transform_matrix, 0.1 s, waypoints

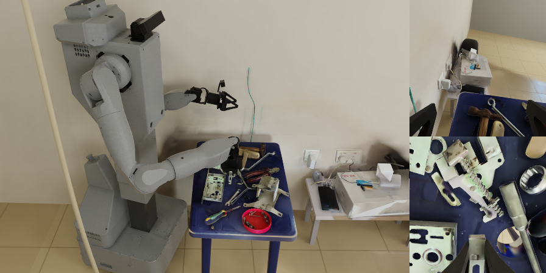R 497 29 41, -7 24 -97, 97 24 -1, 15. L 434 308 271, 94 27 -21, 31 -93 19, 89. Camera 860 -1457 1302, -26 78 -56, 95 32 0
right matrix: -0.234 0.970 -0.072 0.497 0.939 0.244 0.242 0.029 0.252 -0.011 -0.968 0.041; gripper: 0.015
left matrix: 0.147 0.309 0.940 0.434 0.241 -0.932 0.269 0.308 0.959 0.187 -0.211 0.271; gripper: 0.089

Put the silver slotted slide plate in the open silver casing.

right matrix: -0.232 0.971 -0.056 0.503 0.941 0.238 0.241 0.028 0.248 0.003 -0.969 0.053; gripper: 0.000
left matrix: 0.149 0.311 0.939 0.434 0.240 -0.932 0.270 0.308 0.959 0.185 -0.214 0.271
